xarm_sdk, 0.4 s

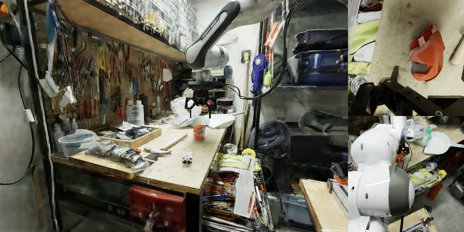R 566 -284 98, 0 0 -100, 92 38 0, 88. Camera 297 484 252, 47 -87 -17, -88 -47 -1
arm.set_servo_cartesian([566.1, -283.5, 97.6, 179.9, 0.1, 112.5])
arm.set_gripper_position(849)

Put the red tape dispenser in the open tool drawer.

arm.set_servo_cartesian([567.4, -282.8, 70.6, 180.0, -0.3, 113.6])
arm.set_gripper_position(850)
